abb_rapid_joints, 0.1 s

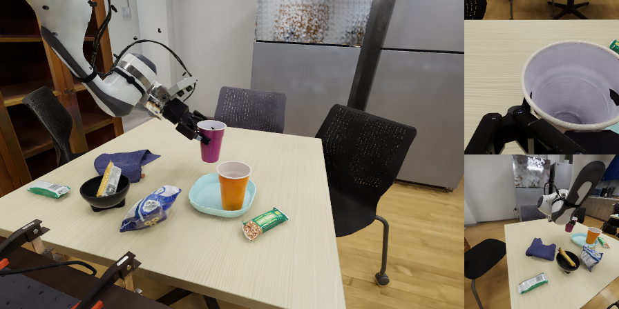R joints 35 61 -30 -87 -40 124 -53, 683 -53 143, 11 -85 -52, -99 -12 -1, 80. Camera 6 -339 436, 86 28 -43, 32 -95 4
MoveAbsJ [35.2,61.0,-30.0,-87.0,-39.9,124.2,-52.7], vmax, fine, tool0;
g_MoveTo 79.8;

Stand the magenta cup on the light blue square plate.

MoveAbsJ [36.0,57.0,-30.9,-95.0,-40.3,126.0,-50.1], vmax, fine, tool0;
g_MoveTo 80.5;
